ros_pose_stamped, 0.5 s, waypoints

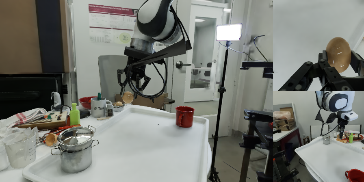R 622 -87 177, 19 18 -97, 86 45 25, 43. Camera 345 485 323, 38 -90 -20, -92 -39 1
pose: {position: {x: 0.6216, y: -0.0870, z: 0.1767}, orientation: {x: 0.509, y: 0.851, z: 0.126, w: 0.036}}
gripper: {position: 0.0432}

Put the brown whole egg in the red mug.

pose: {position: {x: 0.4882, y: -0.2408, z: 0.1761}, orientation: {x: 0.504, y: 0.863, z: 0.044, w: 0.015}}
gripper: {position: 0.0029}
